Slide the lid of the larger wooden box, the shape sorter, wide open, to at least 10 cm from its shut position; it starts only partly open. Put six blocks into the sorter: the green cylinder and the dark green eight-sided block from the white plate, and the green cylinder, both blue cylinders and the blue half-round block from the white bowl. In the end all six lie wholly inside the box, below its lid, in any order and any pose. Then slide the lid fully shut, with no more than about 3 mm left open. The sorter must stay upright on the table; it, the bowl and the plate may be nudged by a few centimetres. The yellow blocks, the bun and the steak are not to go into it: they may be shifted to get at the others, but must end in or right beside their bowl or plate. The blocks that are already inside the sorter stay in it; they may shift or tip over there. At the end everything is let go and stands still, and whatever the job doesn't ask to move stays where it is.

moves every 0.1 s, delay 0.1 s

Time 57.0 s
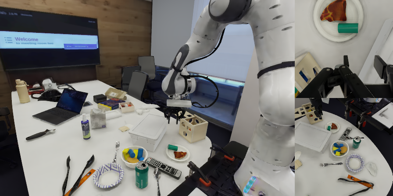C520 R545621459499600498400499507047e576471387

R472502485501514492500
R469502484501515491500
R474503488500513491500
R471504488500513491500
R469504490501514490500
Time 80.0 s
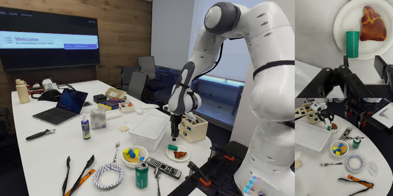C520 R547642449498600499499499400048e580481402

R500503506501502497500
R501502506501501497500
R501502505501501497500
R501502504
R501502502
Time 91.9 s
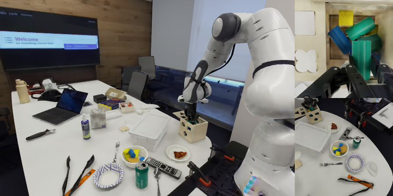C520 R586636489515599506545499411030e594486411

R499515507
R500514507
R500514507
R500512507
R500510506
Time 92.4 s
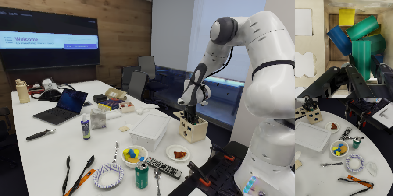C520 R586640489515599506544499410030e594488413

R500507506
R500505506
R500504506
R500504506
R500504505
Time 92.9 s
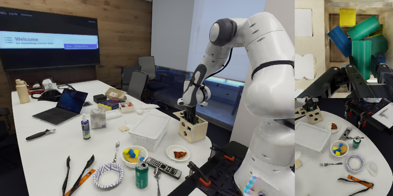C520 R586642490515599507544499410030e593489414

R500504503
R500502501
hold
hold
hold
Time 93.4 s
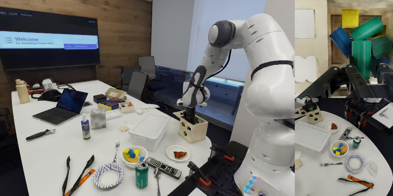C520 R586643491516598507544500410030e593491414

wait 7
R500499499500500500514
R500499499500500500508
R500499499500500500508
hold
hold
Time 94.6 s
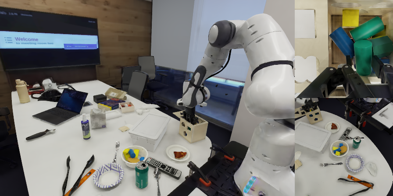C520 R586643491516598507544500410038e593491414

hold
hold
hold
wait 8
R500476500500500500510
R500453500500500500511
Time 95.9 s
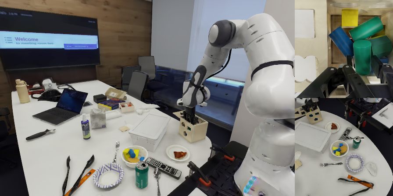C520 R586642491516598507544500410039e593490413

R499444499500500500508
R497444496
R491455489
R487467484498500502500
R480481480498507504500
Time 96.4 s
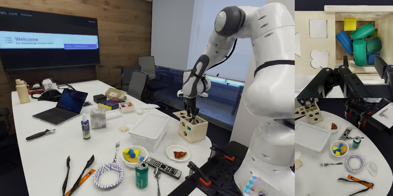C520 R585625492518598509543501410048e594480406

R475489478498514505500
R467496474498519506500
R460500471498521506500
R460501473498519505500
R459501472499520505500
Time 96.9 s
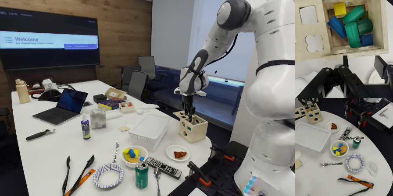C520 R576621484515599506528502404048e592475401

R459500472499521506500
R463500474499519505500
R461499474499519506500
R460499474499520506500
R462500476499519506500
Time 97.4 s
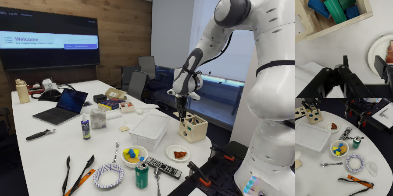C520 R563622474512599503505502400048e587474398

R460500475500520506500
R459500474500521506500
R461500477500519506500
R459500476500519506500
R458501476501520506500
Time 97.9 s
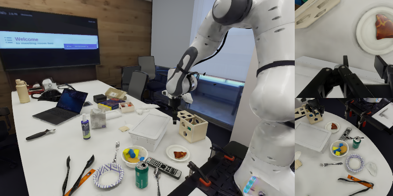C520 R550622465509600500481502402048e583473394

R460501478501519506500
R459501477501520506500
R457501476501520507500
R461501478501519506500
R459501477500519506500
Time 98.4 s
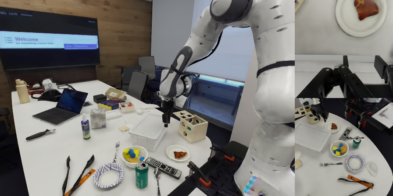C520 R536623455505600500459502409048e578472391

R458501476500520506500
R461500479500519506500
R459501478501520506500
R458501476501521507500
R461501478500519506500
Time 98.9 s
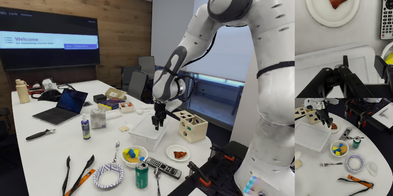C520 R522623446501600500439500420048e573472387

R460502477500520506500
R459502477500520506500
R462503480500519506500
R463505480500521506500
R464507482500524506500
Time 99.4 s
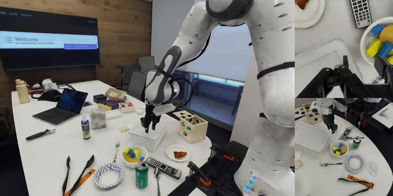C520 R509622436495600501423497437048e568472383

R464511483501524506500
R463515483501522505500
R465522484500516504500
R468526486500510503500
R471527492500505502500
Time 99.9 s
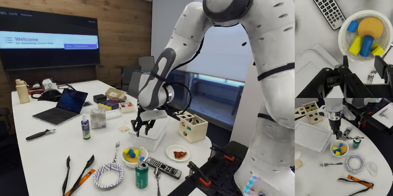C520 R497624427491600503410493457048e562473379

R474526497500503501500
R479520502
R482519504
R484518505
R485518504
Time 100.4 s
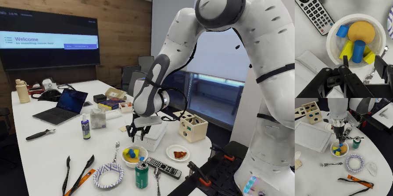C520 R492629423492600503409494459048e557477379

R485518504
R485517503
R485517503
R485517503
R487515504
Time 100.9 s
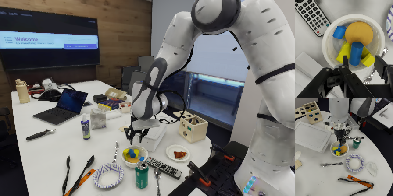C520 R490632422492600503409494459048e554480379

R489512505
R490510506
R491509506501502502500
R491508506
R491509505
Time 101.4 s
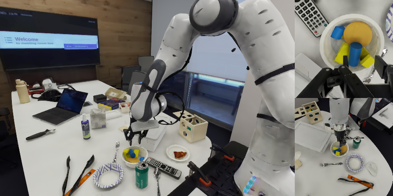C520 R489634422491600503409493459048e553481379

R493508504
R495507503
R497504503
R499501502
hold
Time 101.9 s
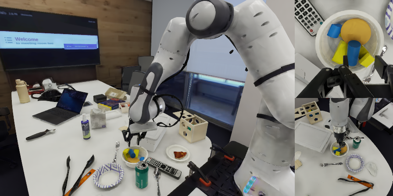C520 R487636423490599504408492461048e551483380

R501497500
R501497499
R502498499
R502498499
R502498499
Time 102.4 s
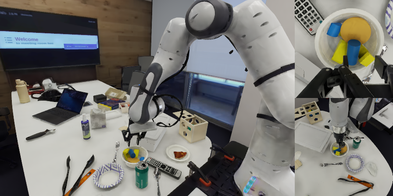C520 R486636423490599504408492461048e551484380

R502498499
R502498499
R502498499
R502513499499501500500
R502525499
R502534499498502500500
R501533500
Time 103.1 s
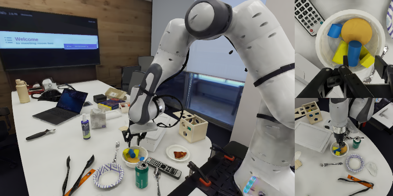C520 R487638423490599504408493461048e550485380

R497533501
R493529502
R490527503
R490524502
R490522502
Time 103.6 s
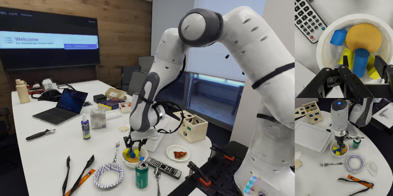C520 R489647423492600504408494462048e546490383

R491520502
R492518502
R492518502
R492517501
R493515501
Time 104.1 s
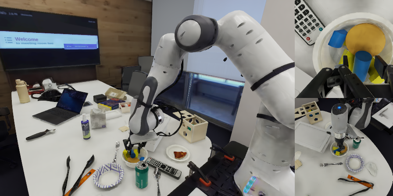C520 R488651423492600504408494462048e545494384

R493513500
R493510500
R493508500
R494508500
R494507500
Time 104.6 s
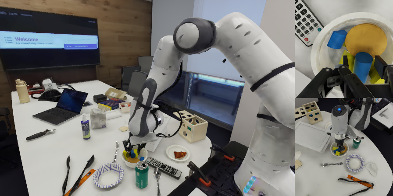C520 R488653423491600504408493461048e544496385

R495507501
R497506501
R498503501
hold
hold
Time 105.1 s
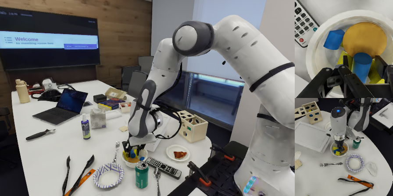C520 R486655424490599502408492462048e544498387

hold
hold
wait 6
R501498500500499500460
R501498500500499500460
R501499500500500499460
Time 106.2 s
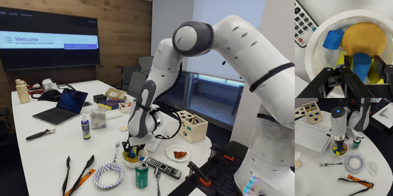C520 R486655424490599502408491462040e544498387

R501499499500500499465
R502500499500500499470
R502500499500500499470
R502500499500500499470
R502500499
R502500499
R502500499
R502500499
R502500499
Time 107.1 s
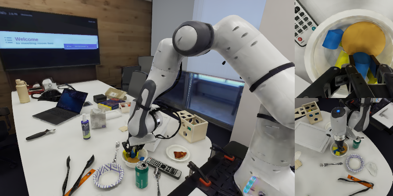C520 R486655424490599503408492462030e544498386

hold
hold
hold
hold
R506479500
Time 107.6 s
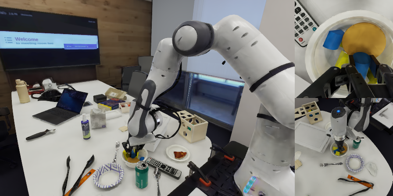C520 R486655423490600502408492461030e544497386

R511458499
R511442500
R510432500
R512434501
R514441502
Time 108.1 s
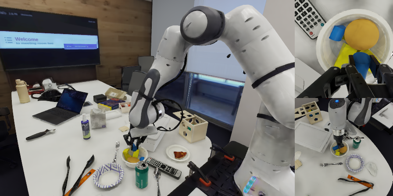C520 R488641424491600502408492462030e550487383

R527445509
R537446516
R544457522501499499490
R547467525501497498490
R547477525502497497490
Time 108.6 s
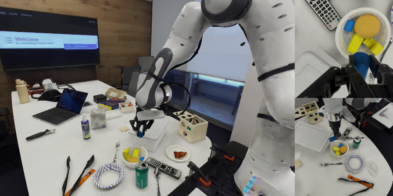C520 R498622429492600503407493464030e562473378

R533486518502496498490
R531493518502496499490
R531497520502496499490
R536498525502496498490
R529498522502497499490
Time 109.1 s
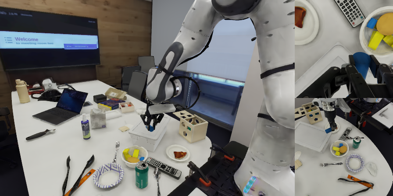C520 R513618436496600504407498463030e569468377

R530498524502497499490
R531498524502496500490
R535499527502496499490
R529499524502496500490
R530499525502496500490
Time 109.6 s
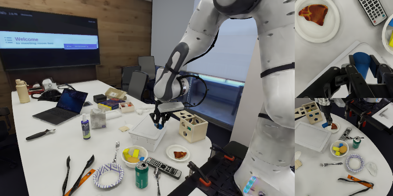C520 R526618443499600505407501463030e573467379

R531499526503496500490
R535499529503496500490
R528499525503496500490
R529499527503496500490
R530499528504496500490
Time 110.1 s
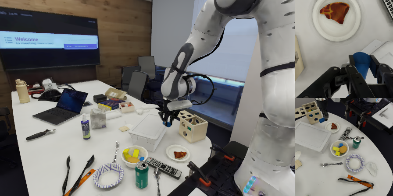C520 R539618450502600505408504462030e577467381

R535499531504496500490
R528500527504496500490
R530500528504496500490
R531501529504496500490
R535501532504496500490
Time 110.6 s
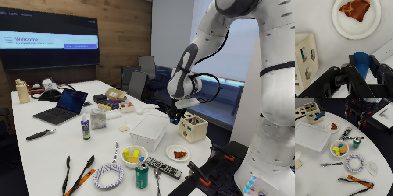C520 R551618457504600506408506462030e580467384

R528502528504496500490
R530502530504496500490
R530503532505496499490
R535504535505496499490
R528504532504496499490
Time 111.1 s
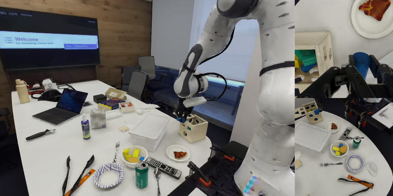C520 R564618463506600508408508461030e584467386

R530506534504496499490
R531506537504495499490
R536507540505495498490
R529507536504496498490
R531507537504496498490
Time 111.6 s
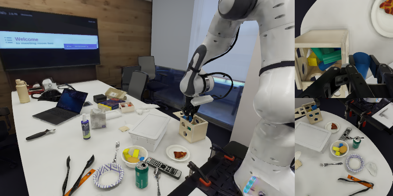C520 R577618470508599509409511461030e587468389

R532507538504496498490
R535507540504495498490
R531507537504496498490
R528508534504496498490
R523508532504496498490
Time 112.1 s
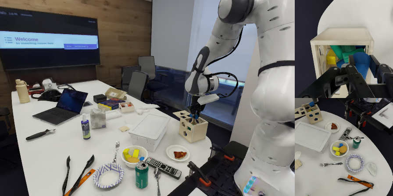C520 R589618478510599510409513461030e590470393

R519507530504495499490
R517507528504495499490
R515507526504496499490
R512507525504496499490
R509506524503496499490
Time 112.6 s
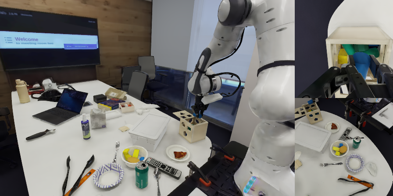C520 R596618482511599511409515461030e591471395

R509506523503496499490
R510506523503496499490
R511506522503496499490
R508506520503496500490
R506506519503496500490
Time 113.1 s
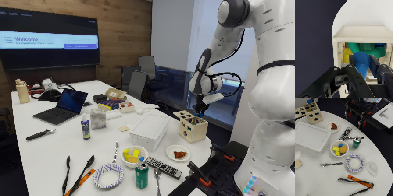C520 R599619484512599512410516460030e592472397

R503506517503496500490
R501506517503496500490
R500505517503496500490
R500505517503496500490
R500506514502497500490
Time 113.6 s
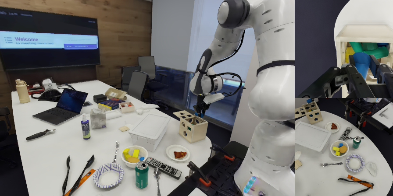C520 R600619486512598513410516459030e592473398

R500505510
R499503506
R499501502
hold
R499498498
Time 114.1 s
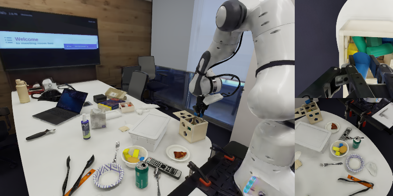C520 R600621489512598514411517457030e592475400

R499498498
R500498498
R500498498
R500498498
R500498498
R500498498
R500498498
R499513498
R499527497
R499538497
R500537499
R500537501
R500533503
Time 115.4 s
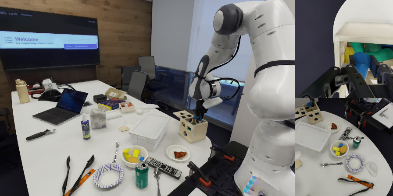C520 R600627487512598514412517456030e592478404

R500529506
R499526507
R499523507
R499520507
R499518506
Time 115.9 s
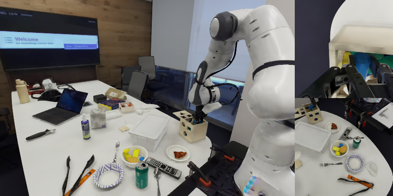C520 R600635487512598514412517456030e591483408

R499518506
R499518505501503501490
R499517505501503501490
R499514505501503501490
R499511505501503501490
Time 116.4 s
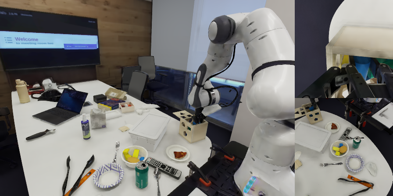C520 R600639487512598514412517455030e591486410

R499509505501503501490
R499507505501503501490
R499507504
R500505503
R500503501
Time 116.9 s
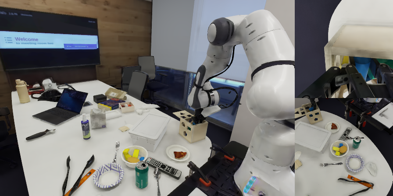C520 R600641488511598515411517457030e590487411

hold
hold
hold
hold
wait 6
R500499499500500500514
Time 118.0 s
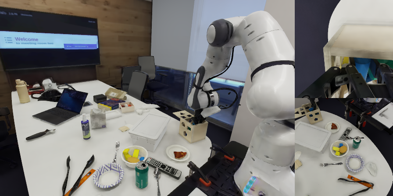C520 R600641489511598515411517458030e590488412

R500499499500500500508
R500499499500500500508
hold
hold
hold
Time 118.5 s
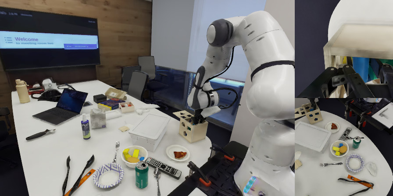C520 R600641489511598515411517458037e590488412

hold
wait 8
R497477499500500500505
R494454498500500500505
R493445496
R493443492
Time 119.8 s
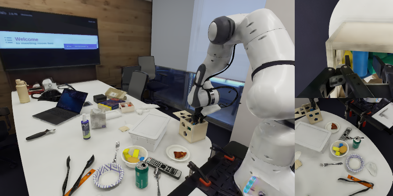C520 R599636489511598516411517458043e591485409

R491455486498499498500
R489467482497499498500
R479481476496494498500
R471491472495488499500
R475496476495488499500
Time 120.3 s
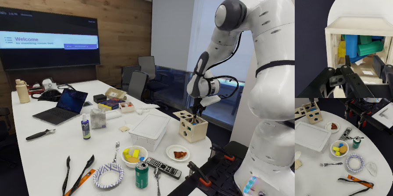C520 R593621486509598516411515456043e591474399

R472499475495487499500
R470499474495486499500
R465499472495484499500
R474499478496487499500
R473499478496487499500
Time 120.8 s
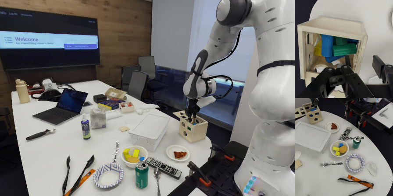C520 R581622477506599514418512445043e589472395

R472499477496486499500
R467499474496484499500
R474499479497487499500
R473499478497487499500
R472499478497486499500
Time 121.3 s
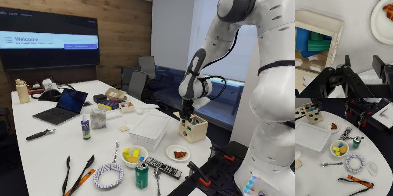C520 R569622469503599511425509434043e587470393

R467499475496485499500
R475499481497487499500
R473499480497487499500
R472500478496486499500
R467500475496485499500
